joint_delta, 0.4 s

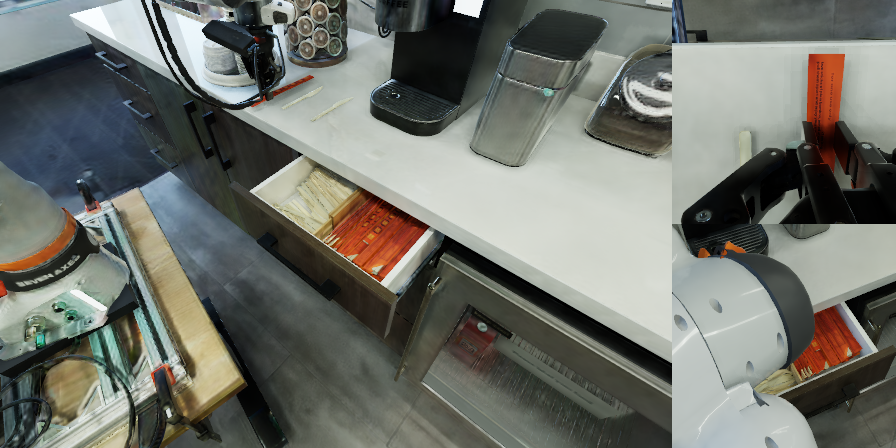R joints 1 18 23 -121 -8 138 17, 525 232 24, -3 2 -100, -19 98 2, 19. Camera 190 -531 451, 38 53 -76, 80 -60 -2

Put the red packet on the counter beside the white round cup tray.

R513519489509476517529481
